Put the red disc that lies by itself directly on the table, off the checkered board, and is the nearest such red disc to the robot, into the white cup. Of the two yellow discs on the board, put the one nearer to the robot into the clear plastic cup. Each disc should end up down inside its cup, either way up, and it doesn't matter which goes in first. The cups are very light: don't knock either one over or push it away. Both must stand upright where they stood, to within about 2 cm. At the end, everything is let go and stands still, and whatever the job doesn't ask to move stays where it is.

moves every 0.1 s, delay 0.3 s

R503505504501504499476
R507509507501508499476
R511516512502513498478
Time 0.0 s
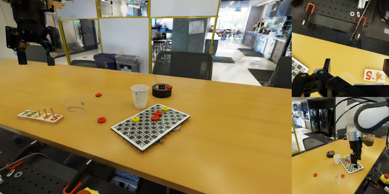C526 R420535357496597477401499513084e406437257

R515520516502516498487
R519525520502519498500
R521529523502521498500
R522531524502523497500
R522532525502524497500
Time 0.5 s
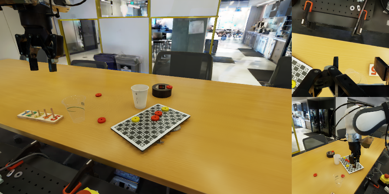C526 R423539360496598480403501524059e406436260

R522532526502525497500
R521532526502525497500
R521532526502526497500
R521532527502527497500
R522531528503528496500
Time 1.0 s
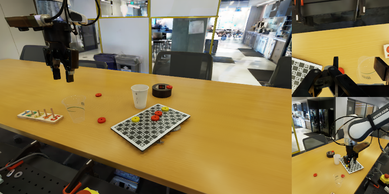C526 R432551368494599485413502550059e408433272

R522530529503528496500
R522529529503527497500
R522529529502526497500
R520527526502526497500
R519525524502525496500
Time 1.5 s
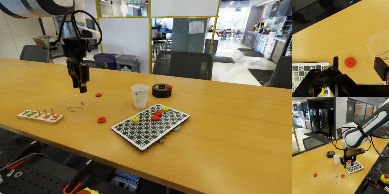C526 R440563377494599492434503575059e412432286

R517525521501524496500
R515524519501523496500
R513526517502521496500
R512527516502520497500
R510533513501517497500
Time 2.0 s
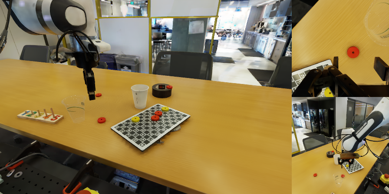C526 R446573384496600497461501592059e418433298

R508536510501515497500
R506530509501511498500
R505528507500507499500
R506523506500504499500
R507520506500503499500
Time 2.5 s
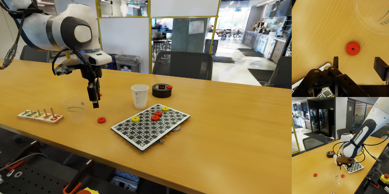C526 R448583387499600500482500598059e424436308

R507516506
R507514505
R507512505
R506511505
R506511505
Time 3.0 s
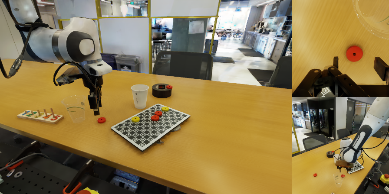C526 R448592387499600500486500599059e428439315

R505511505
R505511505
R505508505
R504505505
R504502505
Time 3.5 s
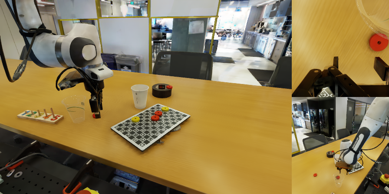C526 R449595388499600500486500599059e430440318

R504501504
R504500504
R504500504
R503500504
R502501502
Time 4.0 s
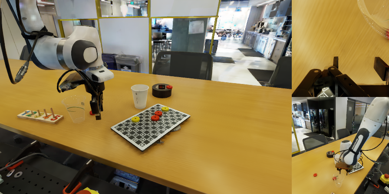C526 R449597388499600500487500599059e431441319

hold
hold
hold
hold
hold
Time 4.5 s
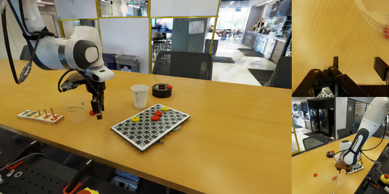C526 R450597389500600500487500599059e431442320

R499499505499496501500
R498500511499491503500
R496500517497485505500
R493501520496481507500
R490501523495479509500
R487502524495477510500
R484502524495475511500
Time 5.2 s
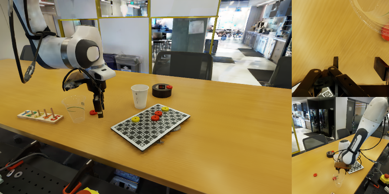C526 R450597392499600499479501598059e432442322

R481502524494474511500
R479502522494475512500
R479502520495477511500
R482501515496482510500
R483500511497484510500
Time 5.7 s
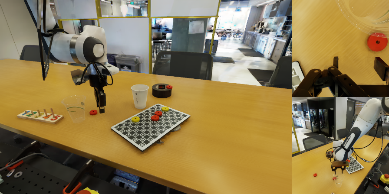C526 R446597400493599492452504588059e435446327

R484499508497486509500
R485498506497487509500
R486498505497489508500
R486497505498489508500
R486497504498489508500
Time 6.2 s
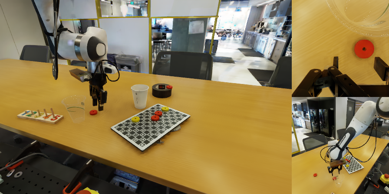C526 R441598405489598485434504575059e437450331

R485497504498489508500
R488497502498492507500
R491496501498494506500
R493496500499496505500
R494496500499497505500
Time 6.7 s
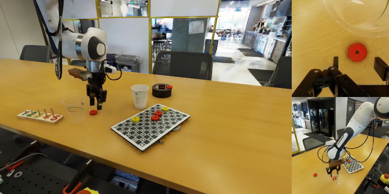C526 R438599407487597482426503567059e438452333

R494496499499497505500
R494496499499498505500
R495496500499499504500
R496497500
R497498500
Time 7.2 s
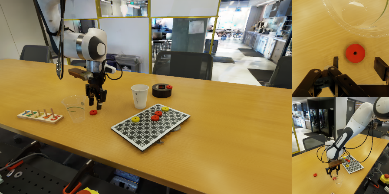C526 R437599407486597480424502565059e439452334

R498500500
hold
hold
hold
hold
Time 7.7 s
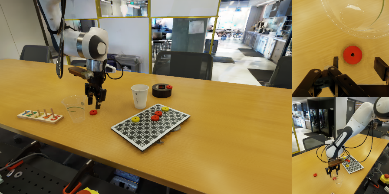C526 R436598408483596480423500564059e439453334

hold
R499509497
R497519495
R497522494
R498522495
R500516497
R503510499502500498500
R504505500502499497500
R505502500502499497500
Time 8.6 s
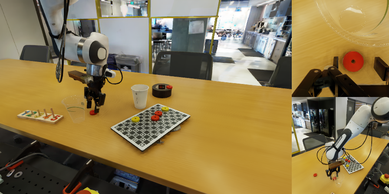C526 R434603406481596478423499564059e441455336

R505502500502499497500
R505502500502499497500
R504502498502499497460
R503502497501499497460
R501501496500499498460
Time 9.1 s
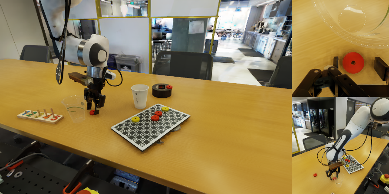C526 R434604406481596479424499564059e441456336

R500499497500500499460
R499500498500501499461
R499500498500501500464
R501486501500501500464
R503473504499501500464
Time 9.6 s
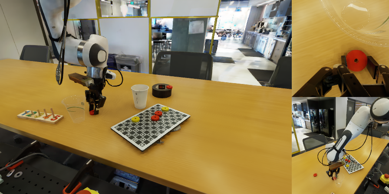C526 R435605406483596480423499563036e441455336

R510452509
R516433512
R525424517501501500490
R532423520503501500490
R535437517504500499490
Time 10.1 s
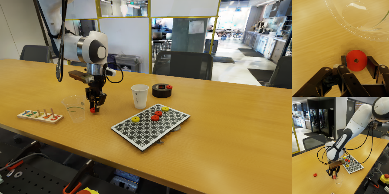C526 R437599407485597480423501563036e439453334

R535452514505500499490
R535467512505499499490
R537476511506499498490
R541483512506499497490
R545487514507498496490
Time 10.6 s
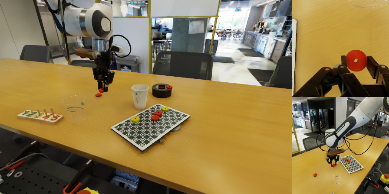C526 R450577414491599486424502565036e435445325

R549491514507498496490
R551494514506498497490
R549497514505498497490
R548499515504498498490
R545502517503498499490
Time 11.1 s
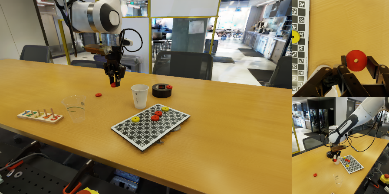C526 R464572417497600495424501565036e436444323

R541504517
R537505517
R527505514
R523504513
R521503511
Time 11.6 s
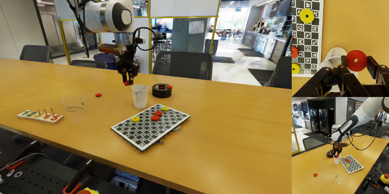C526 R480571419501600499424501565036e440446323

R520502510
R520501509
R518501508
R518502507
R517502506
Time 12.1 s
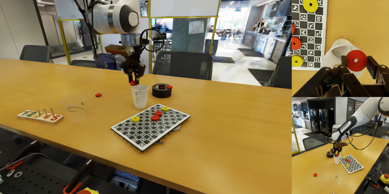C526 R486572422501600501424500565036e443448325

R516502505499498502490
R513501505499498502490
R511501504498498502490
R509500504498498502490
R508501503498498502490
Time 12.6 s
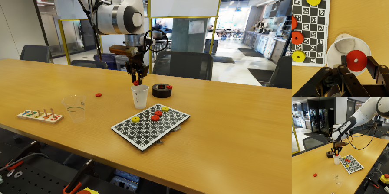C526 R489572423501600501424500565036e444450326

R507501503498498502490
R507501503498498502490
R506501503
R504501503
R501500502
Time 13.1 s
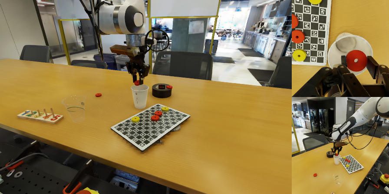C526 R491572423501600500424500565036e445450327

R498500502
R497499501
R498499500
hold
hold
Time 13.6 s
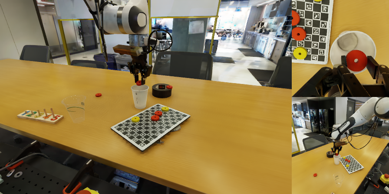C526 R492573424499600499423500564036e447452328

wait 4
R499510497
R499520495
R499527495
R501531497
R502528499
R502523500
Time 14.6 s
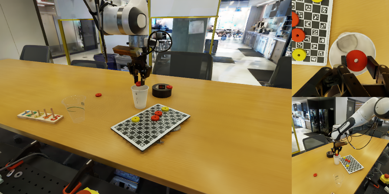C526 R492575423499600499423500564036e447452328

R503515500
R503508500502501498490
R503504500502501498514
R503503500502501498508
R503503499502501498508
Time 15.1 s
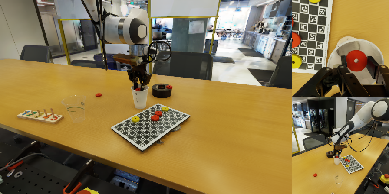C526 R491583423498600498422499563036e450455331

R503503499
R502489498
R500474498
R499461496
R497452493
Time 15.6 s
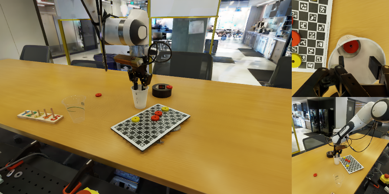C526 R492583423499600500423499563043e450455330

R494460478498501500500
R490471465
R488487453497501501517
R487498445497501501516
R488502448498500501514
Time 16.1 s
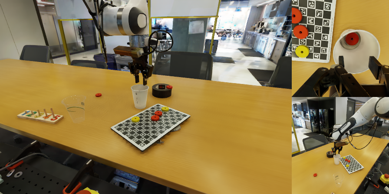C526 R494572422502600501423501563043e446451327

R489505451499500500506
R489506453
R490509455499499499500
R491512456
R493518460499499498500
